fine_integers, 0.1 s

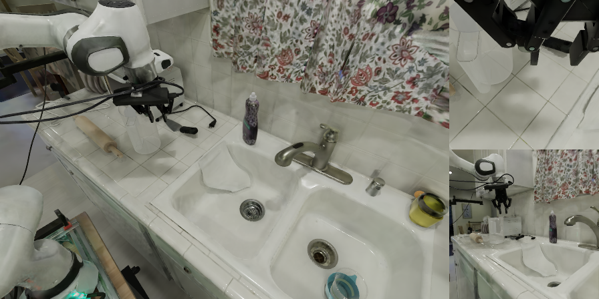R 462 84 242, 13 11 -99, 73 -68 2, 40. Camera 187 -490 687, 51 50 -70, 70 -72 0
46155,8365,24153,-28234,-12336,-2495,4004

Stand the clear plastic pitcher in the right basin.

44477,12642,24051,-28179,-12416,-2509,3983
